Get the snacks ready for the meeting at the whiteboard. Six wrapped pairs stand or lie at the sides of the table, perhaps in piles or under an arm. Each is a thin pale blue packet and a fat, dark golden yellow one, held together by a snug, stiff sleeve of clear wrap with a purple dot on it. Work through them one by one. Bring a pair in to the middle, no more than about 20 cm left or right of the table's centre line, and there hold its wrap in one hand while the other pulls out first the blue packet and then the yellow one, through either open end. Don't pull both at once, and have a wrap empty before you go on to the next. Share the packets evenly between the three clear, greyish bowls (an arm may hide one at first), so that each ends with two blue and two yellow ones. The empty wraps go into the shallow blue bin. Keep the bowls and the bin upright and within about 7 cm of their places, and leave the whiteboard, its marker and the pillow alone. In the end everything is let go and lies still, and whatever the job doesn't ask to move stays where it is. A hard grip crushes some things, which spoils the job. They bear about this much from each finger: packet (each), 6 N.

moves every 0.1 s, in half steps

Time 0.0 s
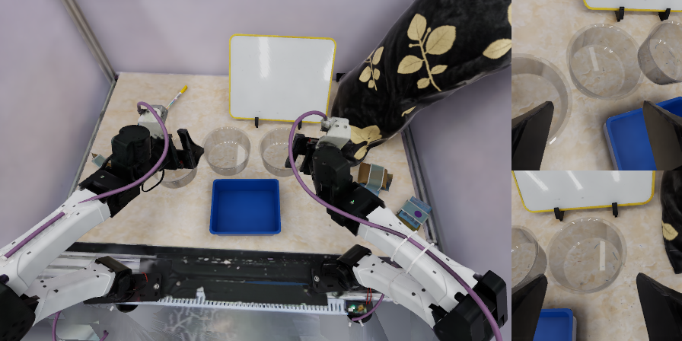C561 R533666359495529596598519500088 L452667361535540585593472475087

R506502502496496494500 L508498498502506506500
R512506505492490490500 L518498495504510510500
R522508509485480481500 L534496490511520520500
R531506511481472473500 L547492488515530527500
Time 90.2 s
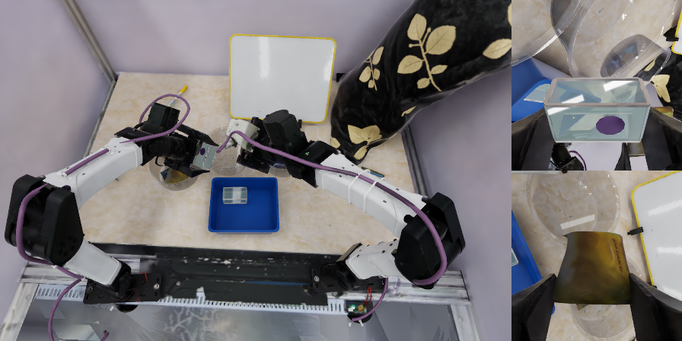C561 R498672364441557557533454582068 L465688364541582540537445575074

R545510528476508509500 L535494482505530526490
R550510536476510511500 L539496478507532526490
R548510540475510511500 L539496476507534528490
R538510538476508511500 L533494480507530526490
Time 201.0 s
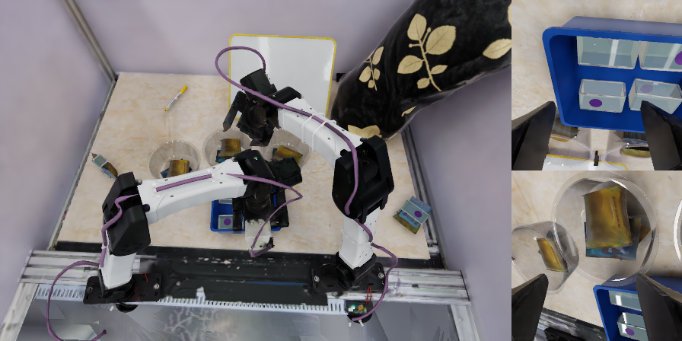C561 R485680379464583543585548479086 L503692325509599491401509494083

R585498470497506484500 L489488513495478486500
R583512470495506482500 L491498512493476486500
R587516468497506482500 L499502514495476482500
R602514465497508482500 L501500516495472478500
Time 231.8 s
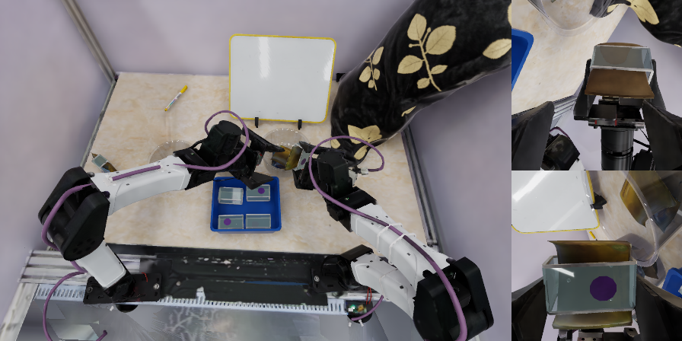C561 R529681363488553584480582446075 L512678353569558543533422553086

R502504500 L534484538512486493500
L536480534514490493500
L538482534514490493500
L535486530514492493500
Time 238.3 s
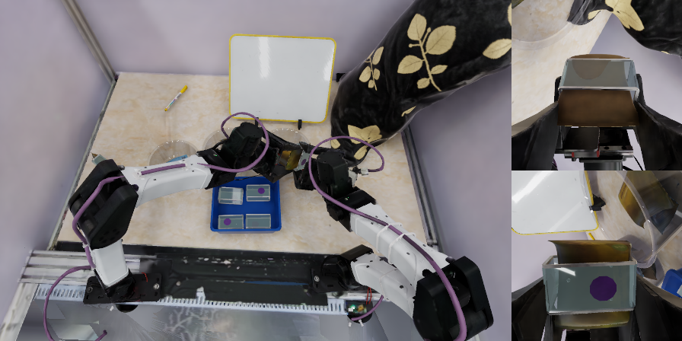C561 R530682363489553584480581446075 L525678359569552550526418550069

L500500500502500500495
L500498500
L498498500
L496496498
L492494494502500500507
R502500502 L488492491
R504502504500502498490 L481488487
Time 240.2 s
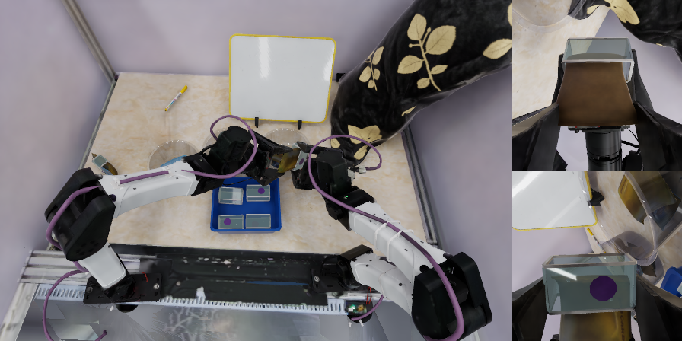C561 R528682363485553584481581445075 L518674354569551551525417549068

R537516512496518490490 L463472470
R535516512496516490490 L469478475
R533518510496516490490 L471480477
R522516505496510492490 L471484479
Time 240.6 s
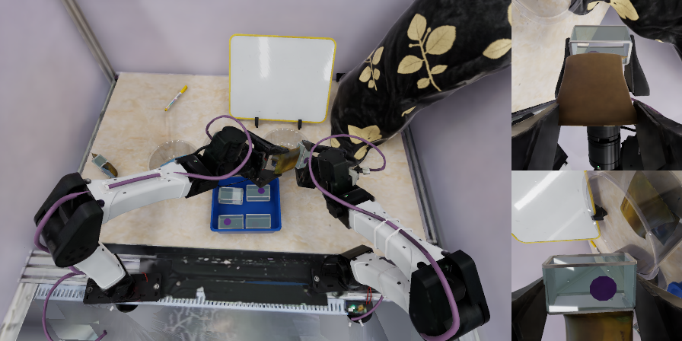C561 R532683366494554584480582446075 L516672352569551551525417549068

R506508500496504496490 L469480479
R496504496 L469478481
R494504496 L473478485
R494502496 L477480489
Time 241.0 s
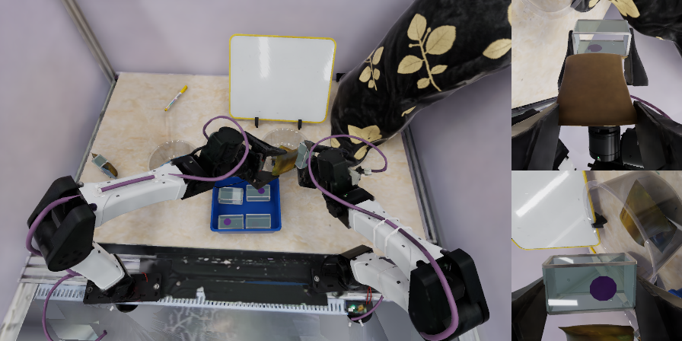C561 R534684366496554584480582446075 L514671350569552550526417550068

R494500496 L480486491
R494498498 L480488493
R492496498 L482488491
R494492500 L482486493
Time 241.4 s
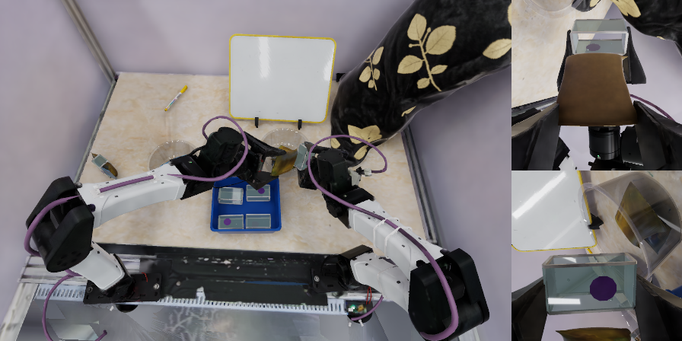C561 R534685365497556583480581445075 L514671350569552550526417550068

R494492502 L484486495
R494492502 L490490498
R496492502 L496498498
R498492502 L500508498
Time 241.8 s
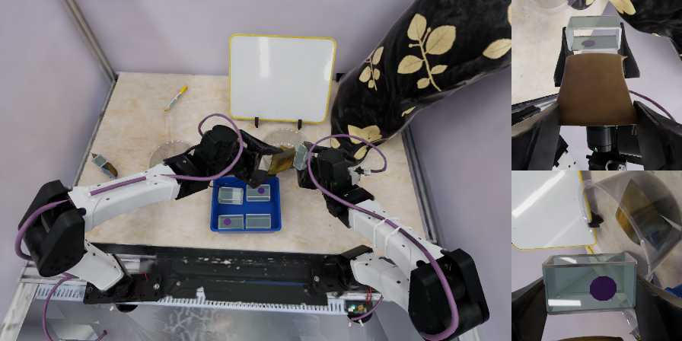C561 R533685365496556583480581445075 L512668349570551550526417549068

R498496502 L500508498
R500496502 L502506500
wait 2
R496498502502494494490 L486502501500500504500
R490500502499490488490 L472500501502498510500
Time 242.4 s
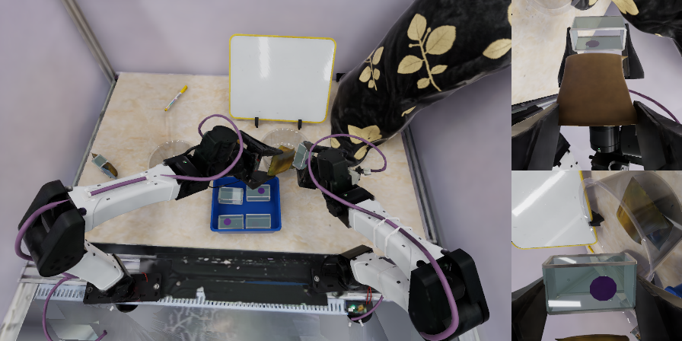C561 R533684365495555583480581445075 L512669349570552550526417549068

R474498499497478476490 L446506507507494522500
R460498492494470466490 L428506511512492531500
R445500481492462456490 L417508518514490539500
R443508471492458452490 L413516522514488545500
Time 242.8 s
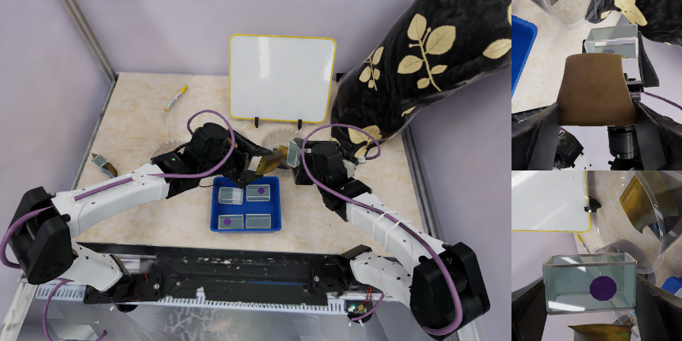C561 R526681365489556582497582443075 L502670349562558553536419546068

R450516466490460448490 L411522524514488549500
R460524464489462444490 L411520526514488549500
R466528462489464442490 L411510528516488549500
R470530461491462442490 L409500530516488547500
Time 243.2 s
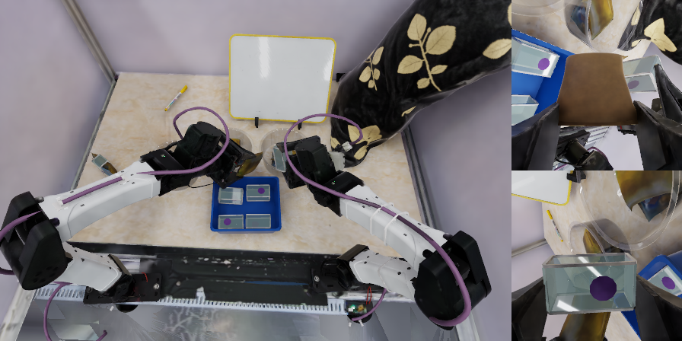C561 R517680361484560578522580443075 L491675351548568556551427545068

R476534461491464442490 L411496532518488547500
R480538461493464442490 L409496532518490549500
R482542461493464442490 L409498530516488549500
R484542461493462442490 L407498532516488551500
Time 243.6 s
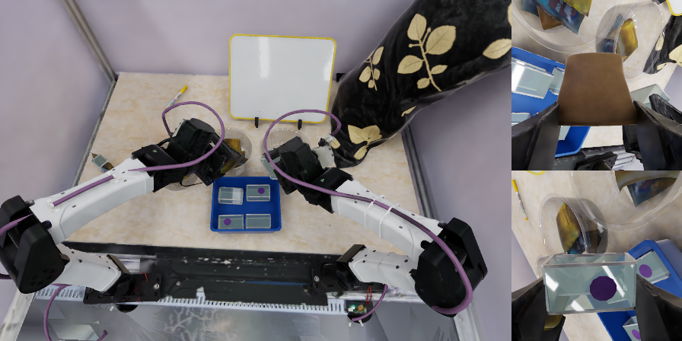C561 R510682356482565574548571449075 L480677354531573561564436543068

R488542461493464442490 L407496532516488549500
R490542462493464442490 L405496533516488551500
R492542460493464442490 L405496533516486551500
R494542462493462442490 L406496535516486551500
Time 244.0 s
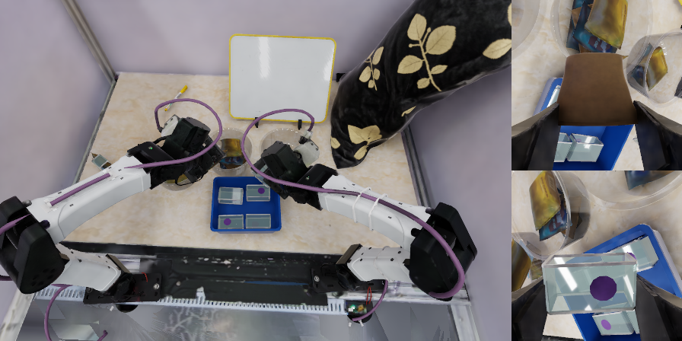C561 R504687350483572568573555460075 L467680357511574566577451542068

R496540462493462440490 L406496535516486551500
R498538462493462440490 L406498535516486551500
R498536460495462440490 L405504531515486553500
R500536460495462440490 L403512527513486555500
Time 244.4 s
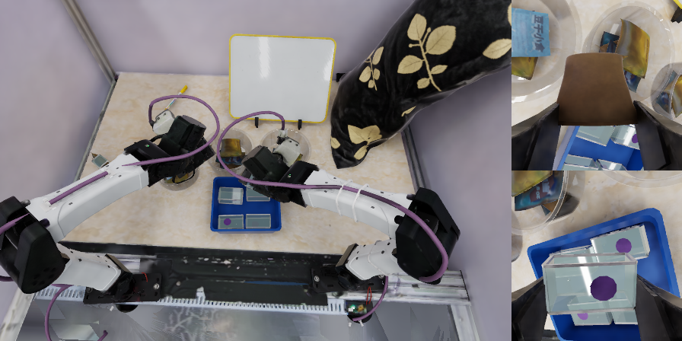C561 R499690345485577562589538475075 L456680362495570571584464542068

R504536460495462438490 L401524523509484558500
R506536460495462438490 L401532523507484558500
R510538463495466442490 L403538525507482558500
R516538467497468444490 L407548524507482558500
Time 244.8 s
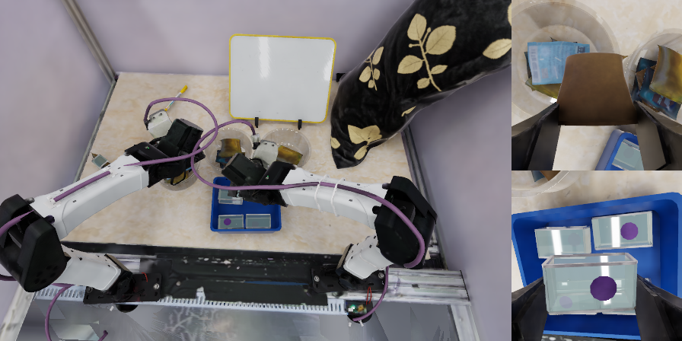C561 R493693340489581558598519492075 L445684363477566572588483545068

R523548473498474450490 L417562522505484554500
R527552479500480456490 L431564519504484546500
R529544485500486464490 L449544518506486534500
R536542492503492472490 L463532516507488526500
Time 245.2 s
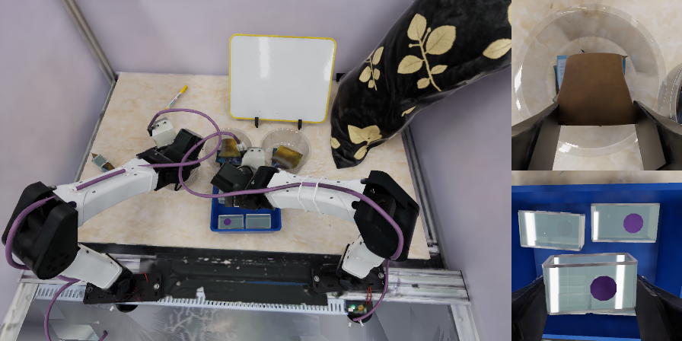C561 R492699337494583555600507501075 L437694364464561570588498547068

R538542496503494478490 L471528513509490520500
R548538498503496480490 L475520511507490516500
R558540497503498480490 L476516509505490514500
R558534497503498480490 L478506509505490514500
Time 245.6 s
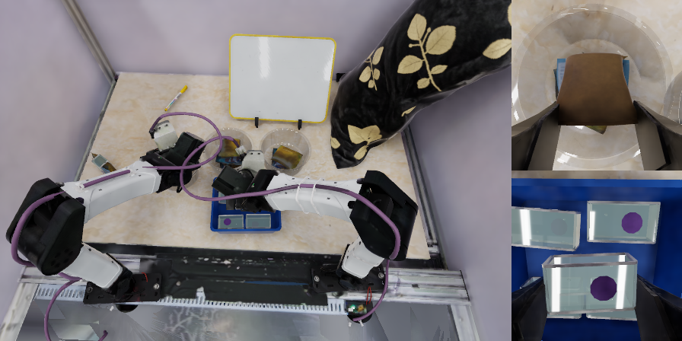C561 R493702336494583555600505503075 L436697365462560571588499548068

R554528497503498482490 L478502507505490514500
R552522502503498484490 L478504505505492514500
R552520502503500486490 L478504503503492514500
R550518500503500486490 L480504503503492512500
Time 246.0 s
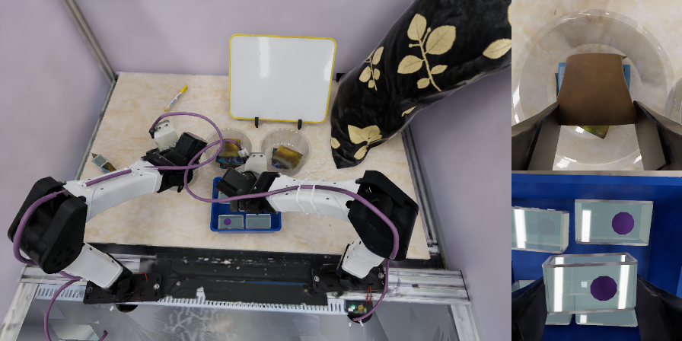C561 R496705336496583555600503504075 L435697366460557571587501549068

R546518498503500488490 L484502501500494508500
R544520498503498488490 L490500500500496506500
R542520498503500488490 L494498498
R540516498503500486490
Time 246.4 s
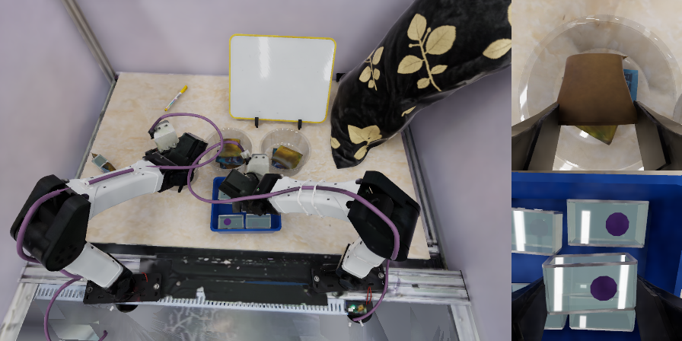C561 R497706336496583555600503503075 L434697366456555571586503551068

R536512496503500488490
R536510496503498488490
R538512496503500486490
R540512494501498486490
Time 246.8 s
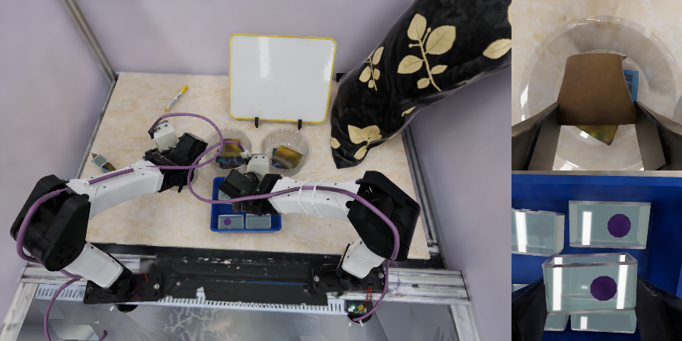C561 R497707336495583556600503504075 L434697366456555571586504551068

R540510494501500486490
R536508496501500486490
R526502501504500490490
R520502501502500492490
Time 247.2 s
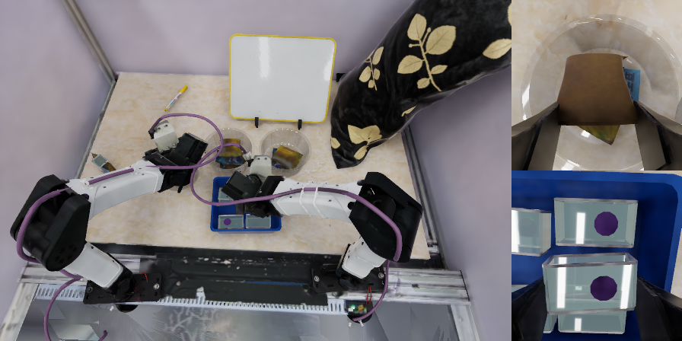C561 R500707336498582557600500504075 L433697366455556570586504551068

R516502497500500494490
R510502498
R504502498
hold
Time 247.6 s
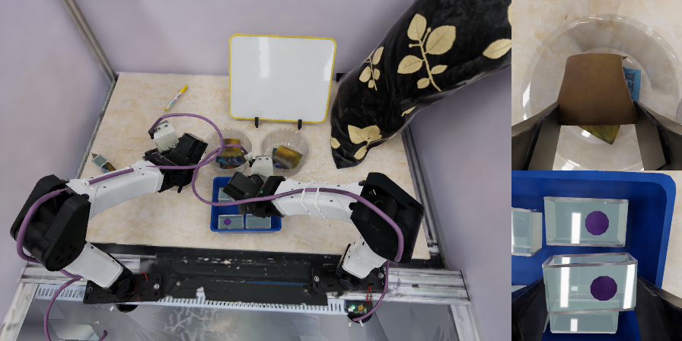C561 R502708336500582557600497504075 L433697366455556570586504551068

hold
hold
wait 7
R498500500500500500514 L502498502502500498520
R498500500500500500510 L502498502502500498520
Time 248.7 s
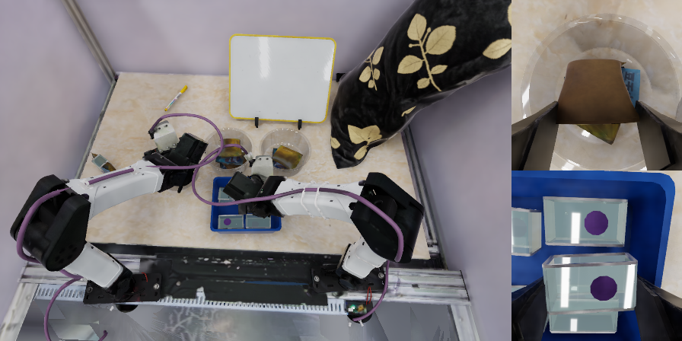C561 R502708336500582557600497504079 L433697366456556570586504551079

R498488498500500500509 L504492498502500498515
R498478496 L506484496
R500456492 L509470488
R500436490 L513454481
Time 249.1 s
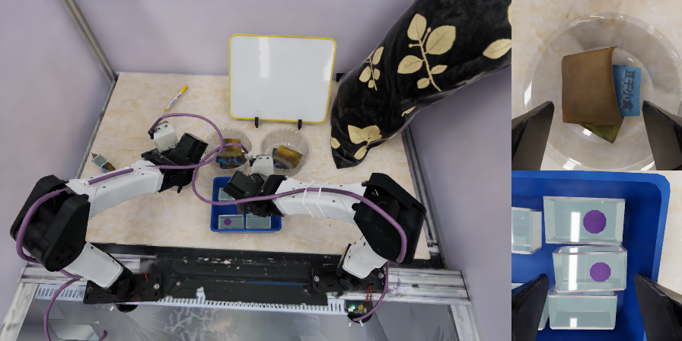C561 R502705336500583556600497504084 L433696365455556570586505551087

R494416492500500506500 L503434480500498496500
R490408494501496512500 L487424479498496494500
R482420497501492518500 L451440488490488490500
R474434501501488524500 L426464494483484487500
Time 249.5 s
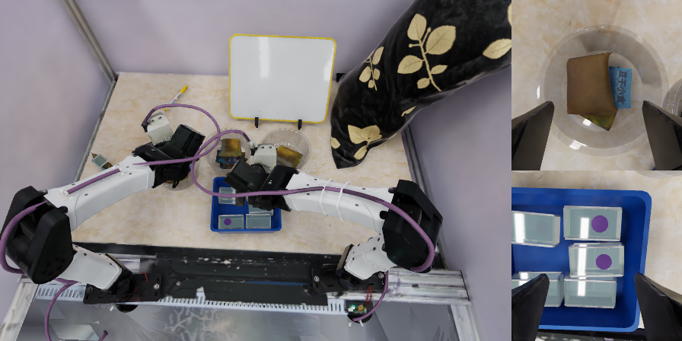C561 R501692337494580559600504505084 L432686364456558569585501553087

R466446506499484528500 L404484501477480485500
R466462504497486524500 L426498498477488489500
R456460510499484528500 L436498497477494487500
R449456512502482532500 L438496501479496485500
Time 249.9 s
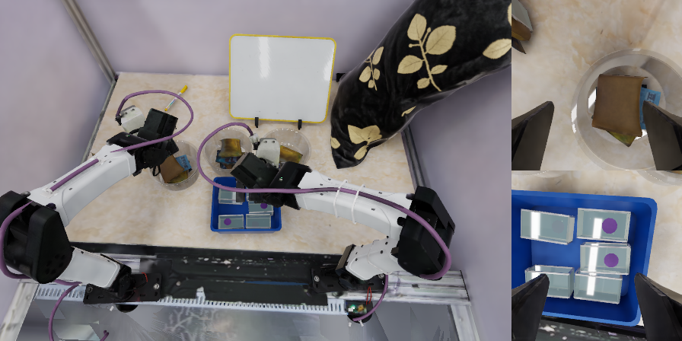C561 R500687337485580559599512509084 L419685366453567558578501562087

R443448517504480538500 L422496506479492483500
R447452517504482534500 L434496503483492487500
R445450517504480536500 L440500503481496487500
R443450515504480536500 L442508503477496485500
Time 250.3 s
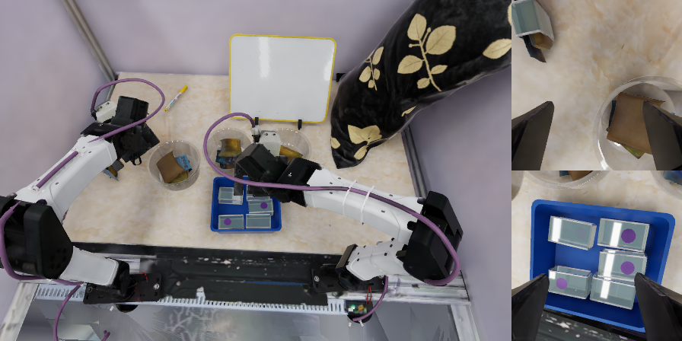C561 R496682340472576559596524514084 L407683367454573551573498568087

R441444517504478540500 L424512506475492483500
R447448513506480536500 L436514503477494487500
R445446513506480538500 L440518499475496487500
R443446513506478538500 L442516499475498485500
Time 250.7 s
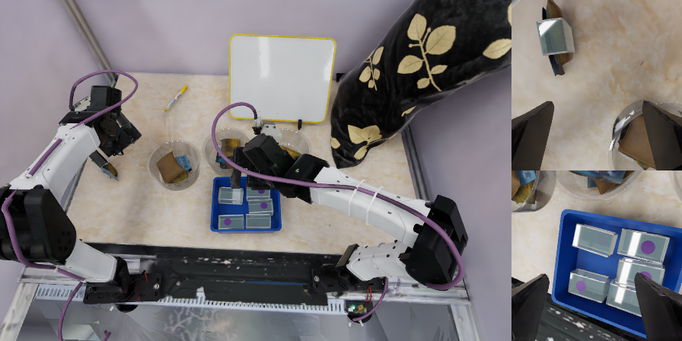C561 R492678342461572558592535519084 L396684368455579542567499574087

R443444515506478540500 L428514501477494481500
R449450512506480536500 L434514497479494485500
R450452508508480534500 L448518492481498485500
R452456506508480532500 L466520494483502487500
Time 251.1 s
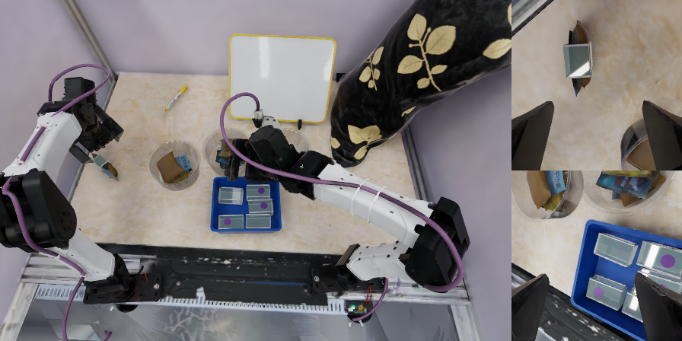C561 R488672345449564557585547524084 L384684369458585532562501579087

R454460506507480528500 L468520498485502487500
R460466506505482526500 L466520496485500489500
R464472504505482522500 L472518497487500489500
R468478502505486518500 L486514497490502492500
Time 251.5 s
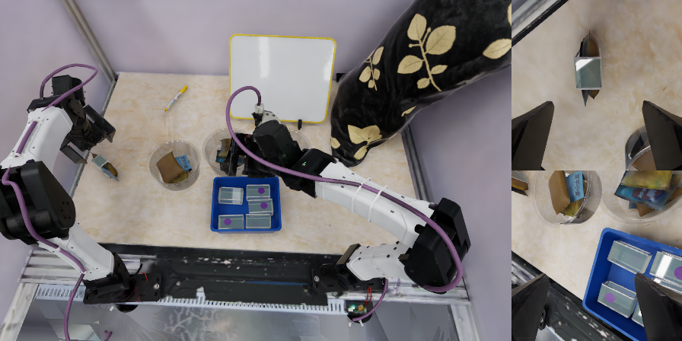C561 R485669347442559556580553527084 L378686370461588527560501580087

R468484502505486516500 L492516496492504492500
R466488502505486514500 L494520496494504494500
R466492506503488514500 L490522496494502494500
R466496508503488512500 L488526499494502494500
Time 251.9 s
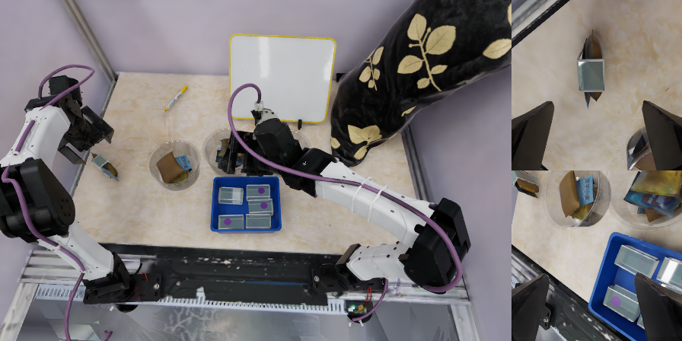C561 R484667348438556556577556530084 L377687369463589526560501580087

R464500510503488512500 L488528499494502494500
R466500508502488510500 L490526500494502494500
R470498503502488510500 L494520502496502496500
R474496501502490510500 L496516502
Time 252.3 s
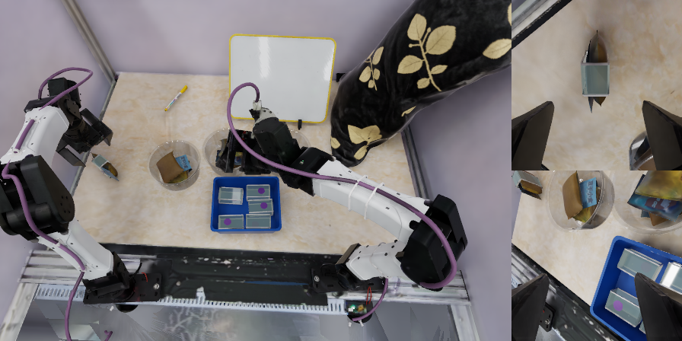C561 R482667349437555555576557530084 L376689369464590524559502580087

R476496501502490508500 L498512504
R478498499502490508500 L498510504
R478500499500490506500 L498510504
R482500499500492506500 L498510502
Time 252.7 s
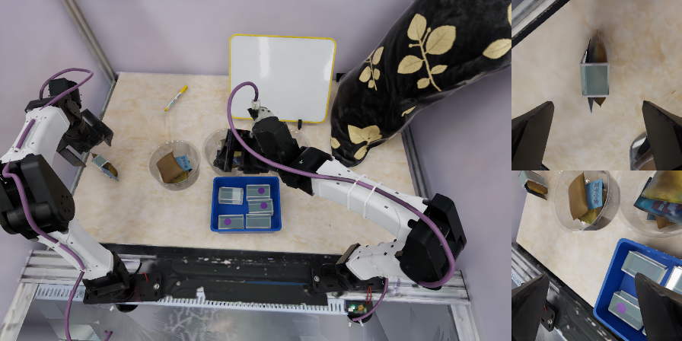C561 R481667349434553554574559533084 L376690369465591523560503580087

R488502499500494504500 L496506502
R494498498
R498498500
hold
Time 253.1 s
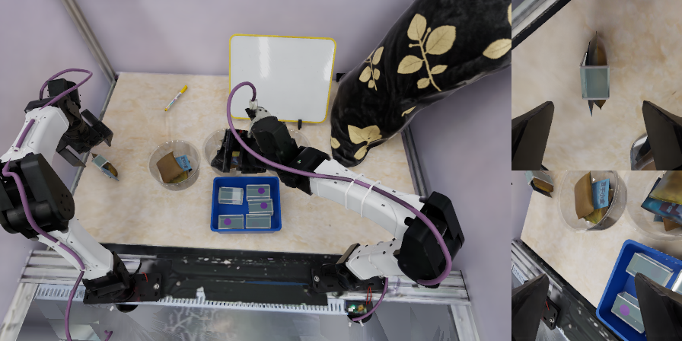C561 R479667349432551552572560535084 L376690369465591524560502580087

hold
R502504500
R502504500
R502504500
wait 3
L498514498500500500471
L494528498500498500471
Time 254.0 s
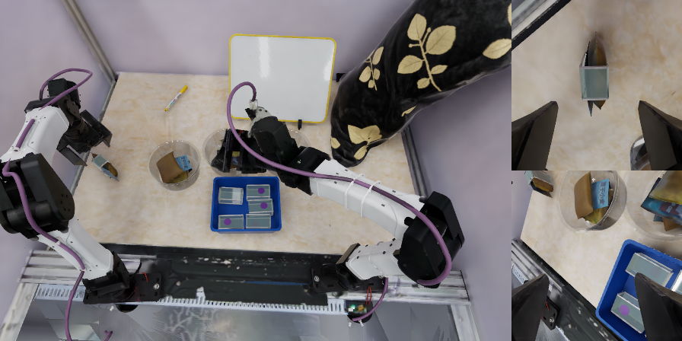C561 R479667349432552552572560534084 L375691370465590524560502580069

L494544496500498500479
L496554494
L498556496
L500552500
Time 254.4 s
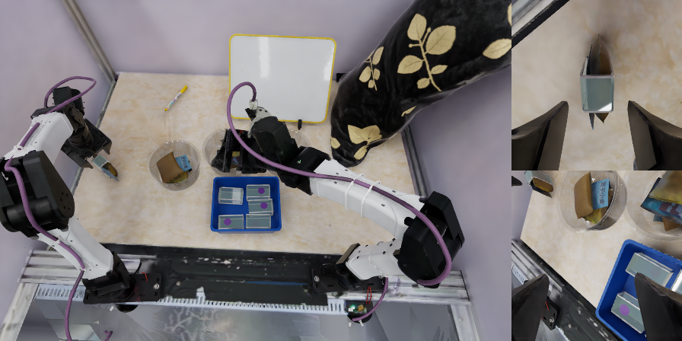C561 R479667349432552552572560534084 L375698369465591523560502580058

L500546500
L500540500
L500532500
L500528498
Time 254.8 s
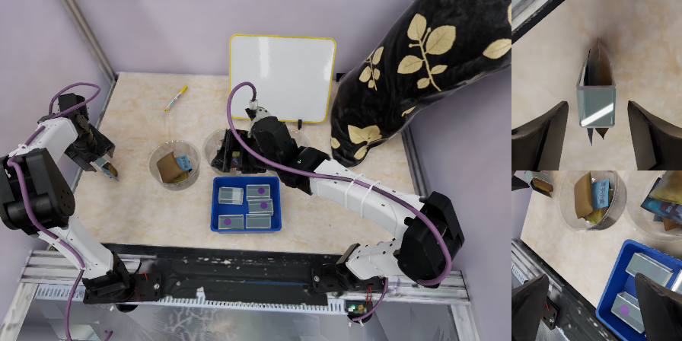C561 R479667349432552552572560534084 L375703369465591524560502580058

L502526496
L504528494
L504524494
L504524494
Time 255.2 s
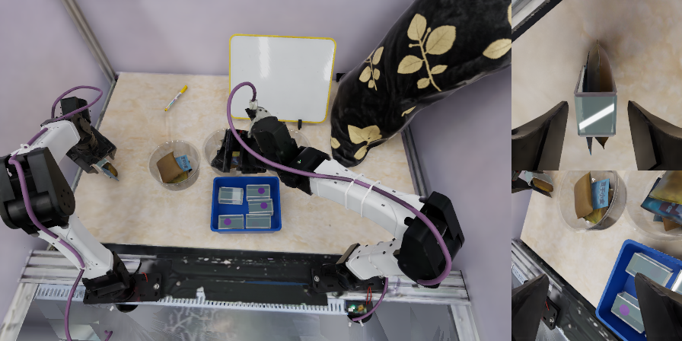C561 R479667349432552552572560534084 L375706369465590524560502580058

L502522494
L504518494
L504516494
L504512492
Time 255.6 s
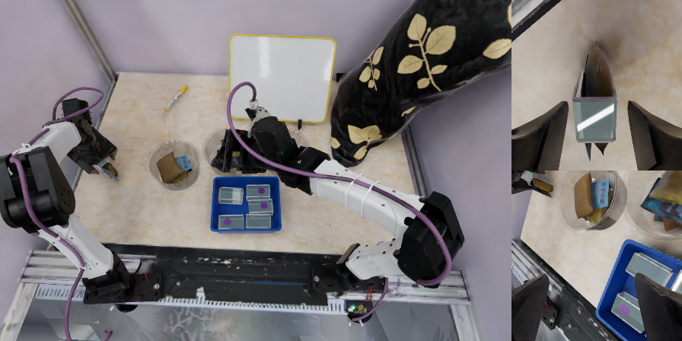C561 R479667349432552552572560534084 L375707369465590525560501580058

L504510492
L504510492
L504510490
L504508492
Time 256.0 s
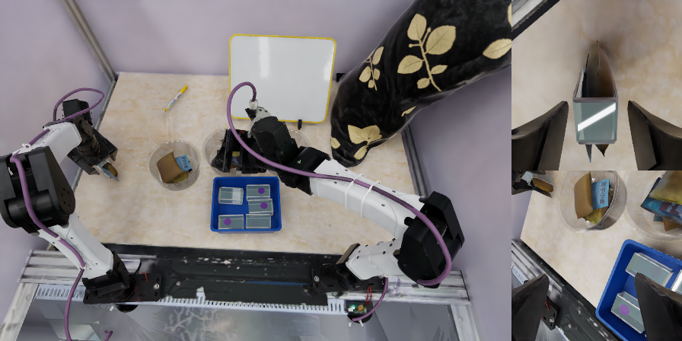C561 R479667349432552552572560534084 L375708369465590524560502580058

L504506494
hold
hold
hold
hold
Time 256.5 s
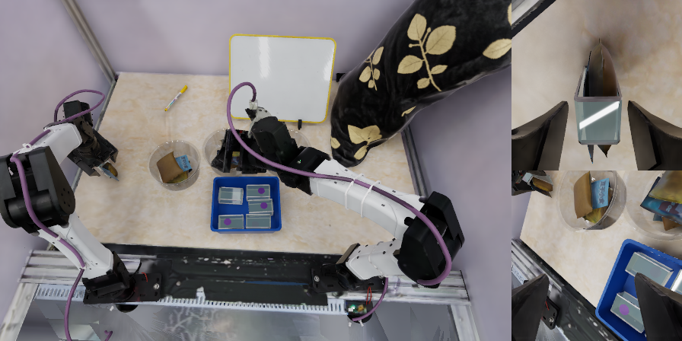C561 R479667349432552552572560534084 L375708368465591524560502580058

L500498500500498500468
L500498500500498500468
L500498500500498500477
L500498500500498500493
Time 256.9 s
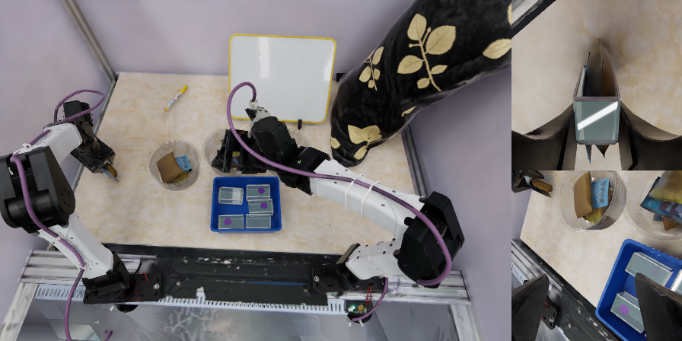C561 R479667349432552552572560534084 L375708368465591524560502580034

L500498500500498500493
L500498500498498500493
L500486500
L500476500
L508450500502498498490
L516424501506498496490
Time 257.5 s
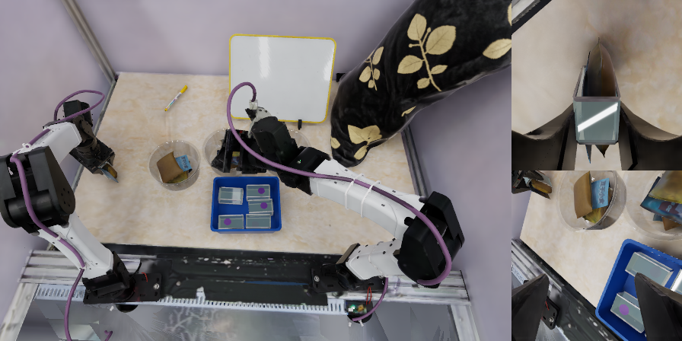C561 R479667349432552552572560534084 L376708367466592521559503581033

L536406506513498487490
L555392511523496481490
L573382515529496477490
L563398515527496481490
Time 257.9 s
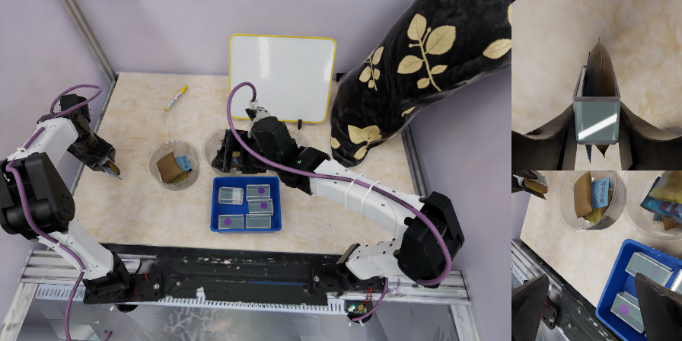C561 R479667349432552552572560534084 L382699366473594522557497582033

L569408515527496477490
L577418512527494473490
L589418510529494469490
L601416509530494465490
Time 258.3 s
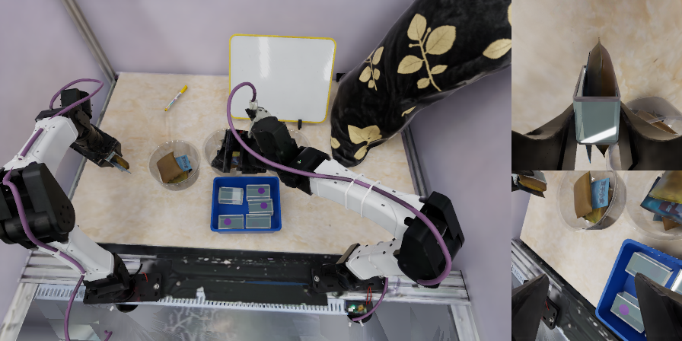C561 R479667349432552552572560534084 L392693366481594528553485584034

L607420509530494463490
L610430505526494461490
L584448500519496469490
L586456500519496469490
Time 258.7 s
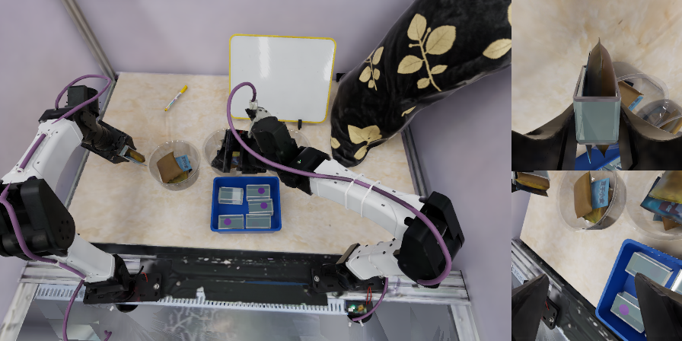C561 R479667349432552552572560534084 L405687367494593535547472584034

L590456502519496469490
L604454503522496465490
L589450512523498469490
L589450518525496469490
